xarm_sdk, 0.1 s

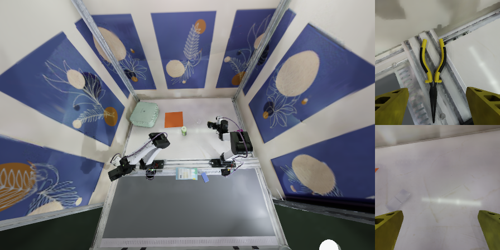R 377 -266 61, 86 23 -45, 16 -97 -18, 93. L -12 484 81, 28 56 -78, 89 -45 -1, 68. Camera -166 -16 942, 51 1 -86, -2 -100 -2
right.set_servo_cartesian([376.5, -265.5, 61.2, -157.8, -60.6, -9.9])
right.set_gripper_position(850)
left.set_servo_cartesian([-11.5, 483.6, 81.1, -179.6, -38.8, 62.9])
left.set_gripper_position(624)

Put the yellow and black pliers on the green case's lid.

right.set_servo_cartesian([376.5, -265.5, 61.3, -157.8, -60.7, -9.9])
left.set_servo_cartesian([-13.0, 483.9, 76.1, -180.2, -40.2, 63.2])
left.set_gripper_position(627)
